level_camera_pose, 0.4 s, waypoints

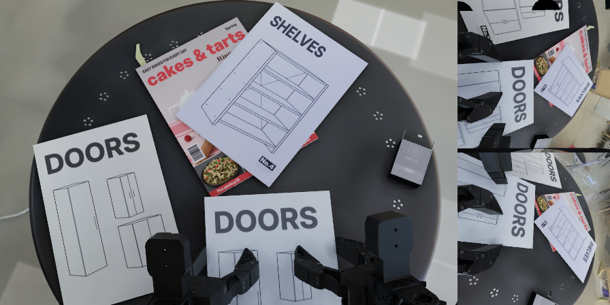R 140 879 134, -34 81 48, 94 25 23, 62. L -6 879 125, 26 81 53, 96 -26 -8, 62. Camera 941, 0 95 32, 100 0 0
R535720284466581548594525523062 L498720281526581553596474492062

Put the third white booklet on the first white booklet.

R511719294458579544590530532060 L479719289524580554596473497060
